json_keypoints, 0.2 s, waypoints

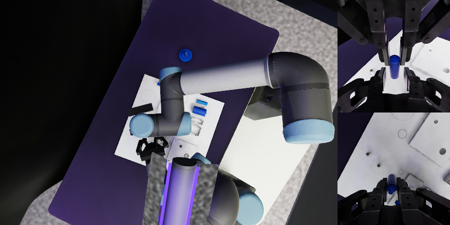R 463 140 135, -1 1 -100, -77 -63 0, 15. L 450 156 101, 51 -62 -60, -78 -63 -1, 29. Camera 373 134 1343, 3 -7 -100, -91 -42 0
{"right": {"points": [463.8, 139.0, 254.8, 476.4, 151.2, 134.8, 449.6, 129.2, 134.8]}, "left": {"points": [388.9, 230.4, 172.7, 431.0, 140.5, 100.9, 469.4, 171.7, 101.5]}}

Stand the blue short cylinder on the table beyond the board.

{"right": {"points": [461.8, 140.2, 254.5, 470.2, 146.4, 134.6, 454.6, 133.7, 134.5]}, "left": {"points": [388.4, 231.4, 171.4, 442.0, 150.6, 100.0, 457.6, 163.2, 100.2]}}
